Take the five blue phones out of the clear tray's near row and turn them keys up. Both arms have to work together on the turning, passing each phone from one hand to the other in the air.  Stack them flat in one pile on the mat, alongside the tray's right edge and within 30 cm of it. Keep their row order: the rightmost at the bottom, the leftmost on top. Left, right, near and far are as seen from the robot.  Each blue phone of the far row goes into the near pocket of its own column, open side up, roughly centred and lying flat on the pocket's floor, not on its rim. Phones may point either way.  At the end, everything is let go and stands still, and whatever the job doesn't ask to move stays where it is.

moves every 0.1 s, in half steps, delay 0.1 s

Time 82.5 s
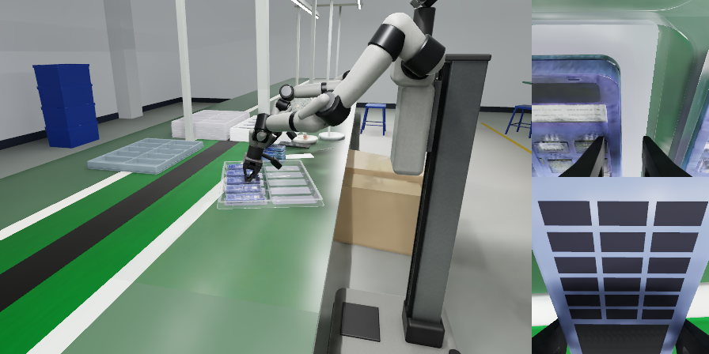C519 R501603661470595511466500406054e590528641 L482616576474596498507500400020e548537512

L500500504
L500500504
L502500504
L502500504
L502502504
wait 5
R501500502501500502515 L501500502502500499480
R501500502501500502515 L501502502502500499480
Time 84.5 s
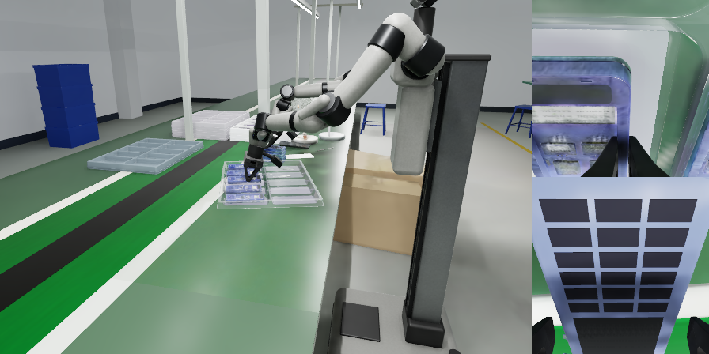C519 R501599659468594509469499405068e592528642 L484612577476597500508502400005e549537509

R489468449502482508500 L546452496
R492486434500480504500 L562468496
R494502433499482503500 L566488492
R489504438500484504500 L570498494
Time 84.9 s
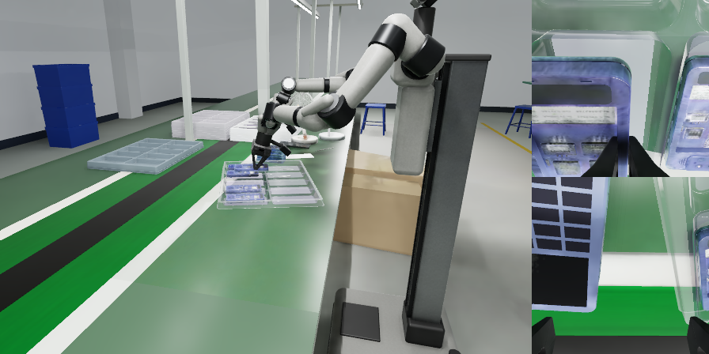C519 R498594648463593506481499402068e594527644 L493603577473596500508502400005e550538500

R487504430501482506500 L577500500
R492502455500488504500e501520493 L549500499
R488506452500488504500e499522489 L546504498
R487510441501484506500 L559504500
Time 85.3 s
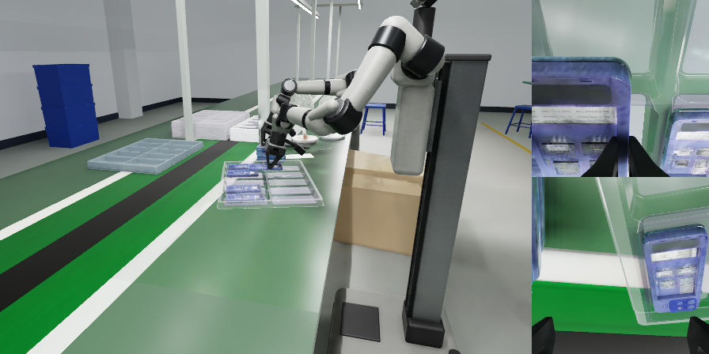C519 R497594639460591505490501401068e594529643 L504603578474597500508502400005e554540495

R482508419498480508500 L578506506
R488506443496486505500 L548506501
R484516457497488504500 L538512495
R478524459500488504500 L541520496e504496491
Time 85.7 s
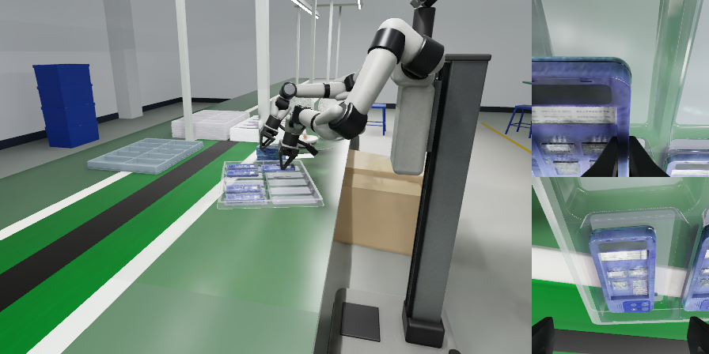C519 R494596629456590500501501400068e592532640 L516605579474597500508502400005e556542492

R478526451497488504500 L556524502e503494494
R481518460497490504500 L539516502
R485506481497494504500 L507498505
R488510490e485478497 L503508505
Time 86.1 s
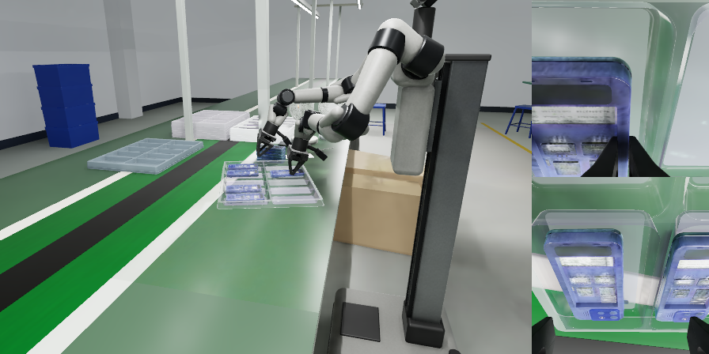C519 R491601621455589496508500400068e589533637 L524609579475597498508500400005e557543491

R487516498e482474496 L501518502
R487512500 L503524501e494492506
R485506497 L505518504e492488506
R488506490 L499506507
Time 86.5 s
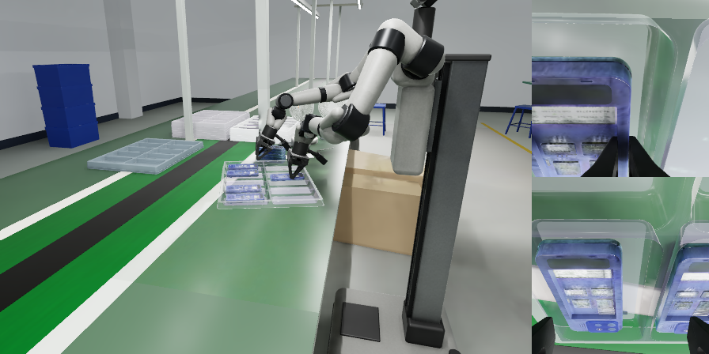C519 R489605622455589496508500400068e587530636 L526615578476597497508499400005e557543492

R490508494e486482494 L494500510
R491510496e483478493 L497504506
R489502497 L497508504
R486498491 L500506504
